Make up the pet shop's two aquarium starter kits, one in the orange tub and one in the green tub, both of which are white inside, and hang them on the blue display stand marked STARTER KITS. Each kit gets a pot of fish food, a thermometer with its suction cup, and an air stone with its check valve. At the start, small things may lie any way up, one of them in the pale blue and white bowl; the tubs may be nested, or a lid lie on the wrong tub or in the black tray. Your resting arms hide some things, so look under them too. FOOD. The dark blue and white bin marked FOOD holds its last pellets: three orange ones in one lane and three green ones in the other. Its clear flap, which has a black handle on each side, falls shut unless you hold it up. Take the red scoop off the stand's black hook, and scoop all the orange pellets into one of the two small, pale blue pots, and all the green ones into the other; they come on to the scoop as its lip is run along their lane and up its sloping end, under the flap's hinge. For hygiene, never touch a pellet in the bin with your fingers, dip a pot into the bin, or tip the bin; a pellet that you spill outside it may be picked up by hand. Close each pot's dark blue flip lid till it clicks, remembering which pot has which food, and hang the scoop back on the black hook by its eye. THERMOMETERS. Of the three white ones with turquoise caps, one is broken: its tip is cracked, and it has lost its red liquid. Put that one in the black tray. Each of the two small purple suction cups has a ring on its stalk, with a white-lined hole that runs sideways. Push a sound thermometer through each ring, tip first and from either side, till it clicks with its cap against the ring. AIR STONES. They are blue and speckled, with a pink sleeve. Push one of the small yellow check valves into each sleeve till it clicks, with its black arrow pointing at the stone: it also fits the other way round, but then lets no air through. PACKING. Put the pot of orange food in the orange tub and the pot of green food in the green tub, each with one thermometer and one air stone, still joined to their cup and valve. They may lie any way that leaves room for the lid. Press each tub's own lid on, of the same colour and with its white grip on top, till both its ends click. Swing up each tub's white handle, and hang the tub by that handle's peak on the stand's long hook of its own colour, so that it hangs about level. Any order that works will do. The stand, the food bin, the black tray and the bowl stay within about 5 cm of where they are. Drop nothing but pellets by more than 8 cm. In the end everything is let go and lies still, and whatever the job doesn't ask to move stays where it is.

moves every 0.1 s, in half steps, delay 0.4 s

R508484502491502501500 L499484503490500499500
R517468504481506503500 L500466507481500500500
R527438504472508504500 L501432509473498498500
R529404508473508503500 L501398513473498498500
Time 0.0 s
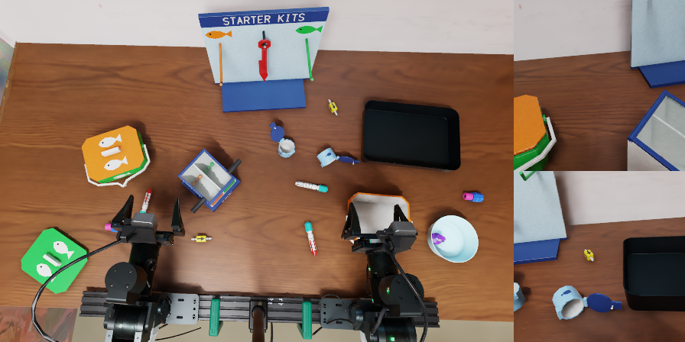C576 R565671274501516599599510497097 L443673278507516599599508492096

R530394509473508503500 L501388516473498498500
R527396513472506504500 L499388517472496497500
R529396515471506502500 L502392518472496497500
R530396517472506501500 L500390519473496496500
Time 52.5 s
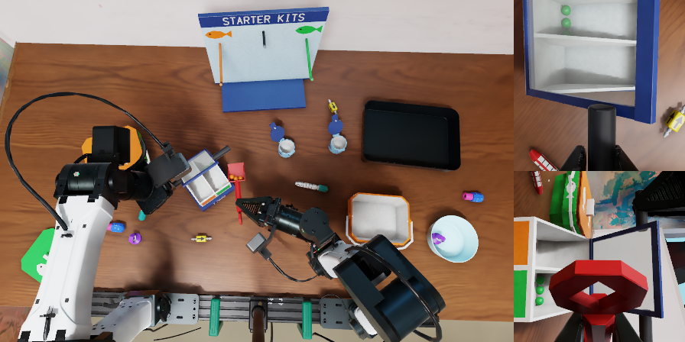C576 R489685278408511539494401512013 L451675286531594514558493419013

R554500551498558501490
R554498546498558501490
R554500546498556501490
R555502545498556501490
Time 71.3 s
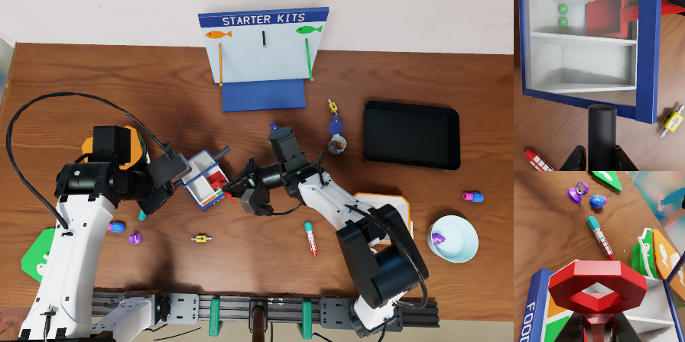C576 R480690284408531478462429560013 L452675285531594513559492420013

R495508496 L499496503
R495508496 L498496501
R494508494 L498496501
R495508496 L499496503
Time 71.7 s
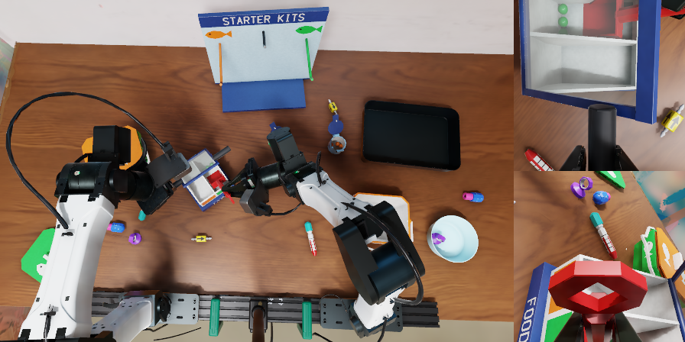C576 R480692284408532478461428557013 L452675285531594513559492420013

R495508496 L499496503
R495506496 L499496503
R497506495 L498496501
R497504495
R500504496
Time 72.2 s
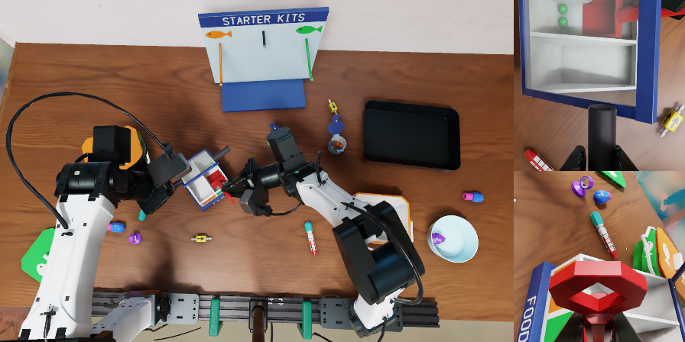C576 R480692284408532478461427556013 L452675285531594513559492420013

R500504496
R500504496
R500502496
R500502496
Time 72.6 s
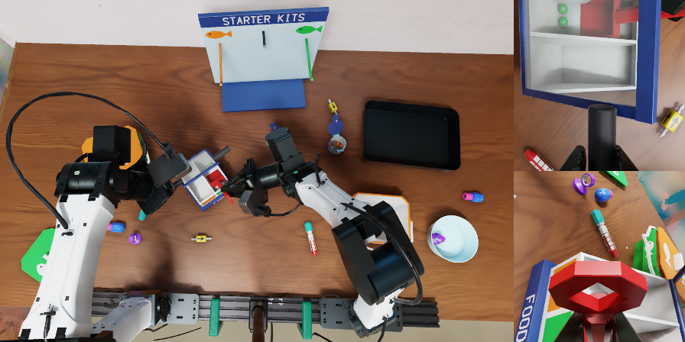C576 R479693284408533478460426555013 L452675285531594513559492420013

R501502497
hold
R497504502 L502498503
R494504506 L502500503
R492508510501500502490 L500500504
R490510514 L500500504
R491510515 L500500504
R491508515 L500500504
R493508514500502500490 L500500504
R491508513
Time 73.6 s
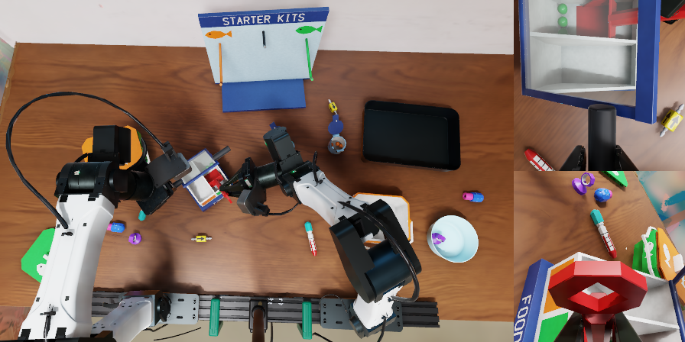C576 R478693285408533478460426554013 L452675285531594513559492420013

R493506512506502506490
R493504512511502510490
R498500504518500517490
R500498504529500519490
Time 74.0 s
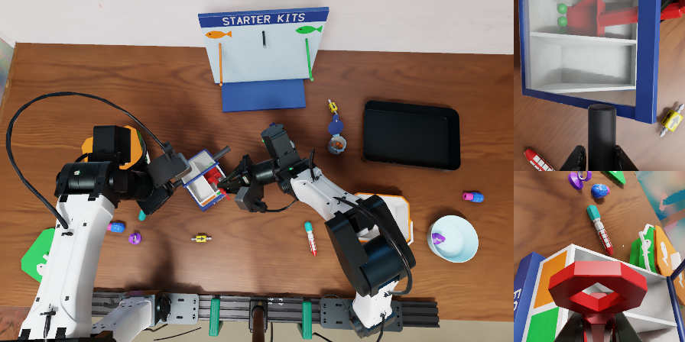C576 R477694287408532478461425553013 L452675285531594513559492420013

R504496502537502524490 L504500500
R506494501539502527490 L506500498
R508500495532502524490 L506500498
R512500492528502522490 L506500498
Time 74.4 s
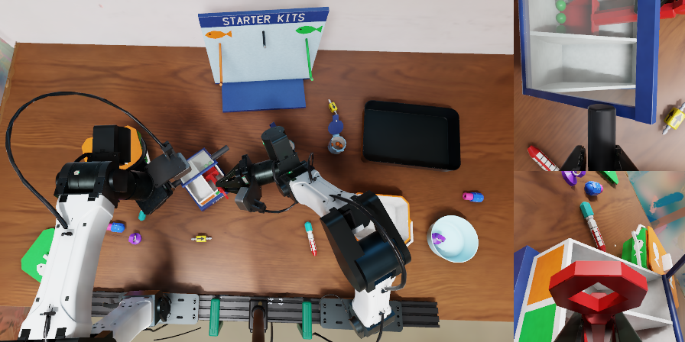C576 R475696288406528480466419547013 L451675285530595513559493420013

R512488492527500520490 L506500498
R513482491524500518490 L506500498
R517478486518500513490 L506500498
R521478482510498508490 L506500498
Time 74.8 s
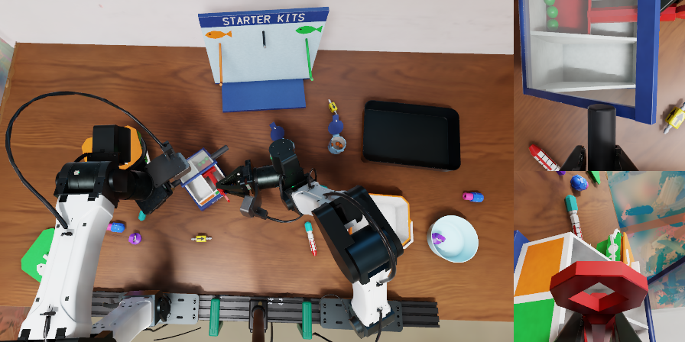C576 R475697288402517486480406527013 L451675286529595513559493420013

R525478477506498506490 L506500498
R526468474507498507490 L506500498
R529458467507496507490 L506500498
R532450465507496507490 L504500500
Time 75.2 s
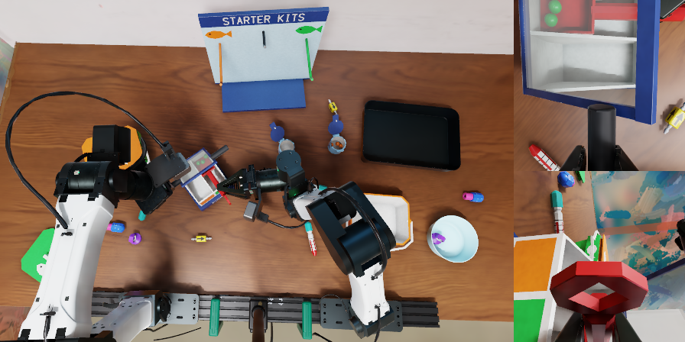C576 R476695287401510488489402513013 L451675286529595513559493420013

R531444463510496508490 L504500500
R528448466510494508490 L504500500
R526454469509494506490 L504500500
R524458478507496507490 L504500500
